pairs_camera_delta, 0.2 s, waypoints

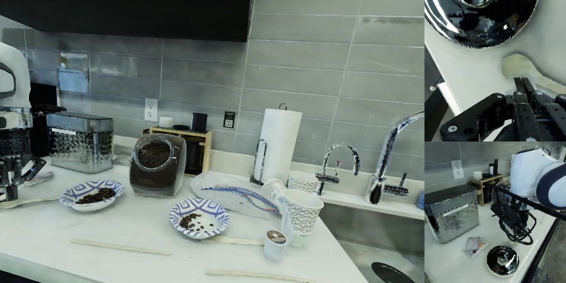R -497 132 417, -11 98 16, 51 -8 86, 5. Camera 301, 11 -98 -18

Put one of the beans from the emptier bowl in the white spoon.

position x=-6 y=+3 z=+7 rotation rx=+0.9 ry=-0.1 rz=+0.4 grip=-5
